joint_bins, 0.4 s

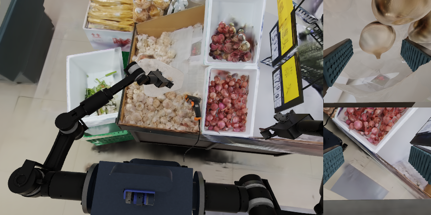R joints 51 -3 -110 101 123 -20, 300 -498 453, 29 -1 -96, 61 -77 20, 84. L joints 8 99 -37 104 -50 -7, 636 -51 143, 47 -33 -82, 65 75 7, 68. Camera 54 -45 1295, 32 1 -95, 7 -100 1

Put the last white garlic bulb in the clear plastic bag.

128 128 128 128 128 128 255 106 95 74 124 109 106 214
